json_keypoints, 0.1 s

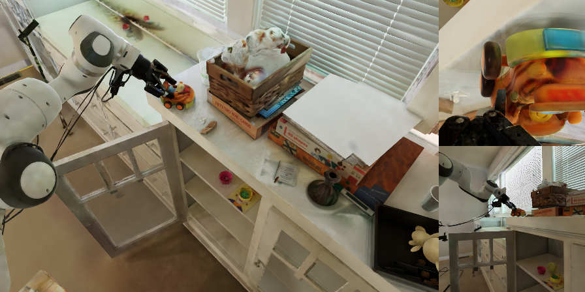R 781 180 438, 39 -60 -69, 85 52 3, 67. Camera 204 -373 1081, 54 34 -77, 53 -85 0
{"arm": {"points": [733.2, 252.5, 521.7, 743.6, 157.8, 437.0, 817.4, 202.8, 439.9]}}

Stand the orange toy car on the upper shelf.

{"arm": {"points": [724.7, 253.3, 553.1, 752.4, 168.9, 468.8, 793.1, 194.1, 470.6]}}
